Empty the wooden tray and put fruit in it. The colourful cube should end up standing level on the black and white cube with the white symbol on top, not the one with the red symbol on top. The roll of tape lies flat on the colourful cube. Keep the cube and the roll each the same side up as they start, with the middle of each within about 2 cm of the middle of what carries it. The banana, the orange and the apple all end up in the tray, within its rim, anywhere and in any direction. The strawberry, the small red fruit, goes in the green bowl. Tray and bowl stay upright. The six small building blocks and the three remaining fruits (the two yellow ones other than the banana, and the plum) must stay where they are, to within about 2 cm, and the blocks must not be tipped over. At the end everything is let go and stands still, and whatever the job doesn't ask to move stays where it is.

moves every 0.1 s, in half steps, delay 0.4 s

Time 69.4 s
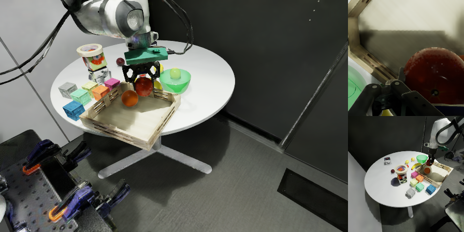C542 R471596398497600496405496469071e431457317

R526524505507496494490
R526524510507496494490
R527526514505496494490
R527522518505496494490
R527520523505496494490
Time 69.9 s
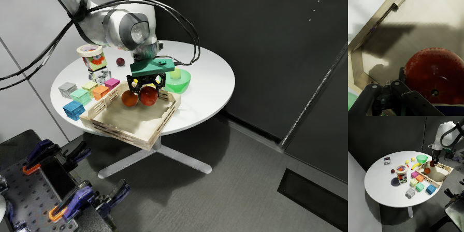C542 R475601389497600497405497469071e433458315

R526516525505496494490
R527516527505496494490
R527516527503496493490
R529514528503496493490
R530508531504496491490
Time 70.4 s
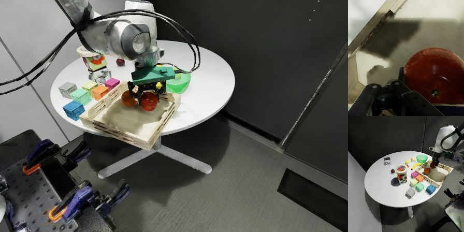C542 R475606387496600498405496469071e435460316

R532502532504496491490
R531498534504496491490
R530496531504496491490
R530496531504496491518
R525498527503498493518
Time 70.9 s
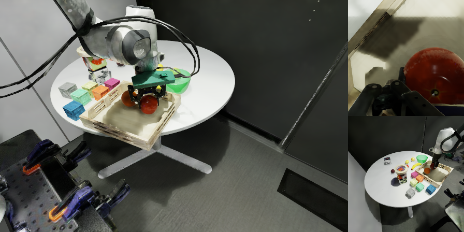C542 R475609387496600498405495469071e436461317

R516502518502500496518
R509502510501502498511
R503504503
hold
hold
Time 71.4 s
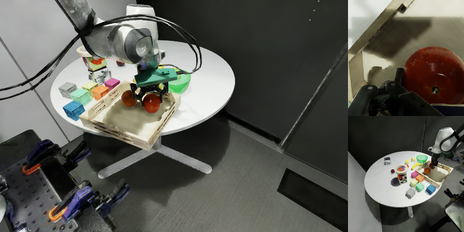C542 R478609390499600499406499467082e436462318

R497498497
R496496498
R496496498
R496496498
R499496497
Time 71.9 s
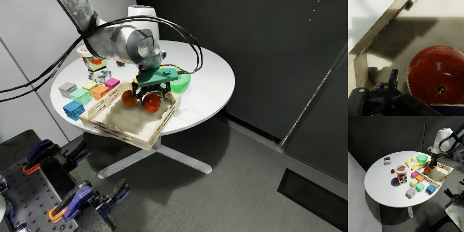C542 R479609391500600499405500467089e437463319

R499496497
R499496497
R499496497
R499496497
R499496497
R499496497
R497496497
R497498497
R497498497
R497500497
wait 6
R500476500
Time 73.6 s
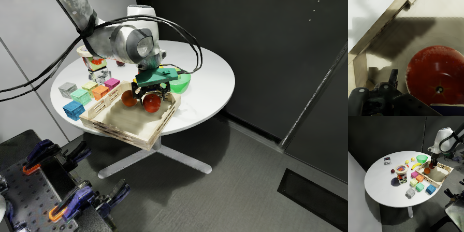C542 R478609391500600499405500468089e437463319

R500452500
R497430512
R489416519501500503500
R478422539
R472434553500498504500
R467452569500498504494
R471466581500500504494
R471478590498502504493
R470484596498502504500
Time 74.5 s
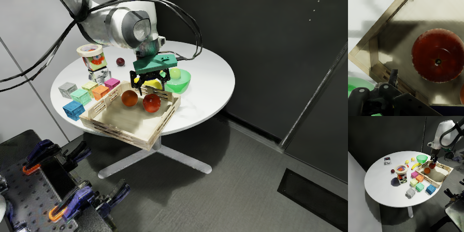C542 R478598395502600502405502468089e433458316

R472492602500502504495
R473500604
R476506603500504504489
R478510604500504504491
R479512607500504504494
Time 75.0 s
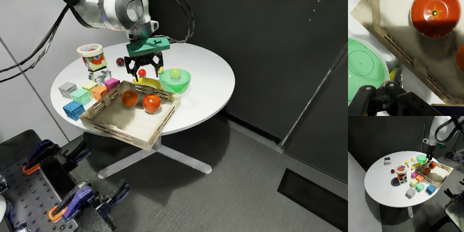C542 R472589408503600504406504466080e429457318

R479514607
R481514607
R481516606499502502500
R483518606
R484520605
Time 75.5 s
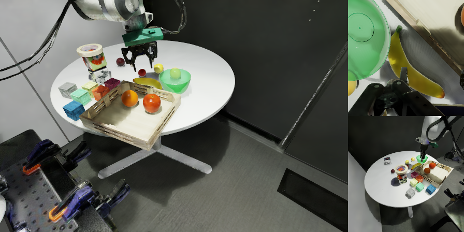C542 R467587425503600506406505467068e428462325

R487522604
R488524602498502499500
R495526579
R498530569
R502530560
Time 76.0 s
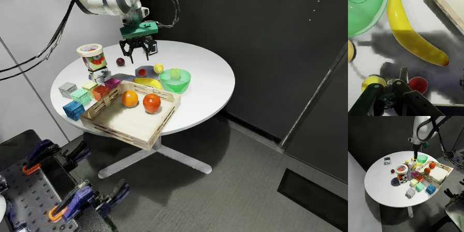C542 R461586442502600508406505467068e427469333

R502528555
R501526551
R500530544
R503532537
R505536528
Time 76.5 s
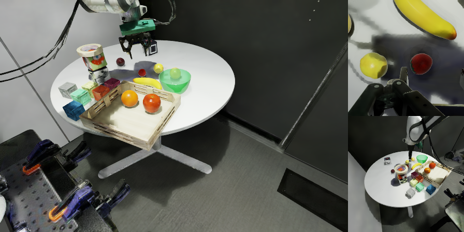C542 R458587454502600510406505467068e426478340

R506536525
R505534522
R504534521
R503530519
R505526513
